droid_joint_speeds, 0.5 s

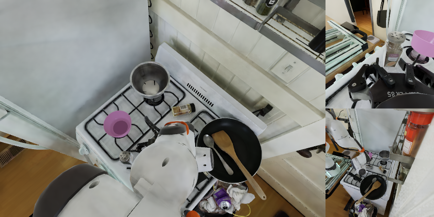R joints 18 20 -9 -145 54 109 10, 251 212 30, -57 66 -50, 75 66 1, 63. Camera 258 48 879, 28 25 -93, 70 -72 1

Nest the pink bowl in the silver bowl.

[0.02, -0.24, -0.03, 0.04, -0.23, 0.02, -0.02, 0.28]
